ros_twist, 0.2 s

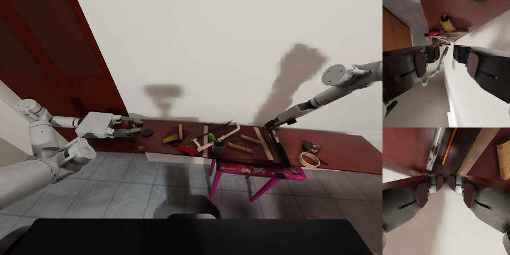R 654 -514 54, 40 15 -90, -30 95 2, 28. L 562 291 136, 8 -98 -20, 100 8 5, 47. Base. Camera 59 0 633, 71 0 -70, 0 -100 0

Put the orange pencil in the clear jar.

right_twist: {linear: {x: 0.000, y: 0.000, z: 0.000}, angular: {x: 0.00, y: 0.00, z: 0.00}}
right_gripper: {position: 0.029}
left_twist: {linear: {x: 0.000, y: 0.000, z: 0.000}, angular: {x: 0.00, y: 0.00, z: 0.00}}
left_gripper: {position: 0.045}
cmd_vel: {linear: {x: 0.000, y: 0.000}, angular: {z: 0.00}}
